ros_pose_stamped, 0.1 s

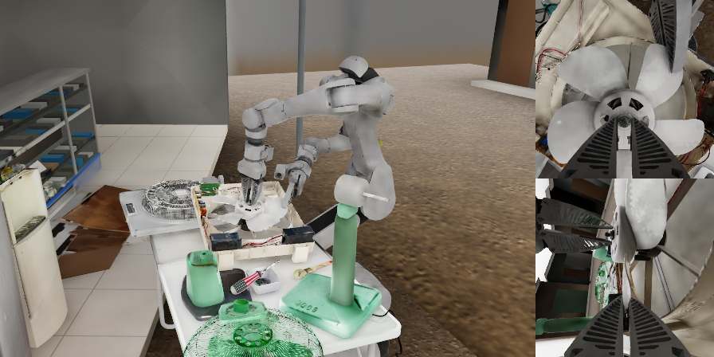R 314 79 128, 60 70 -38, -9 -41 -91, 5. L 447 67 166, 4 -17 -99, -54 82 -16, 22. Camera 971 1685 873, -32 -88 -34, -94 34 0
right_pose: {position: {x: 0.3141, y: 0.0788, z: 0.1278}, orientation: {x: -0.804, y: 0.208, z: -0.244, w: 0.501}}
right_gripper: {position: 0.0054}
left_pose: {position: {x: 0.4471, y: 0.0669, z: 0.1664}, orientation: {x: 0.284, y: -0.955, z: 0.085, w: 0.007}}
left_gripper: {position: 0.0220}

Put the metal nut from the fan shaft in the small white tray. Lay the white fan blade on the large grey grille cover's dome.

right_pose: {position: {x: 0.3140, y: 0.0788, z: 0.1278}, orientation: {x: -0.804, y: 0.207, z: -0.244, w: 0.501}}
right_gripper: {position: 0.0000}
left_pose: {position: {x: 0.4462, y: 0.0652, z: 0.1676}, orientation: {x: 0.371, y: -0.925, z: 0.085, w: 0.017}}
left_gripper: {position: 0.0159}
